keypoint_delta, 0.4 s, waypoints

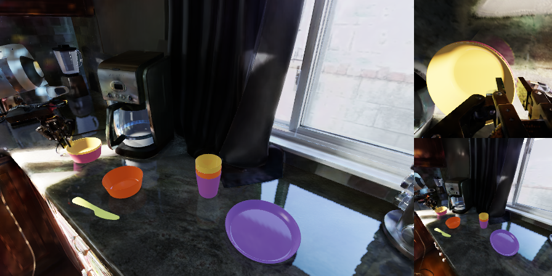R -518 412 710, 22 98 1, -97 22 -7, 22. Camera 480, 0 47 88, 100 -1 0

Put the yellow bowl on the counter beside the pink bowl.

R493505507503499502494501501
